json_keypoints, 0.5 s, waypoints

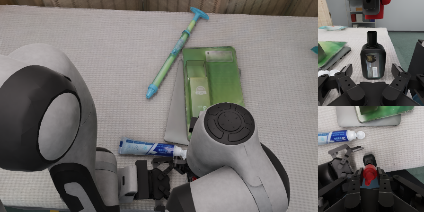R 263 -56 149, 0 0 -100, -10 -99 0, 27. L 264 -38 33, 16 -95 -27, -99 -17 -1, 82. Camera 103 26 840, 44 4 -90, 9 -100 0
{"right": {"points": [263.1, -56.0, 269.1, 265.4, -32.2, 149.1, 260.4, -79.3, 149.0]}, "left": {"points": [244.5, 75.8, 65.5, 213.8, -46.7, 32.9, 314.3, -29.7, 34.1]}}

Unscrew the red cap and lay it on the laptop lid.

{"right": {"points": [297.2, 1.6, 256.2, 322.9, -20.9, 140.8, 313.6, -38.4, 143.8]}, "left": {"points": [289.9, 237.0, 228.0, 260.1, 131.4, 157.4, 359.7, 153.0, 156.7]}}
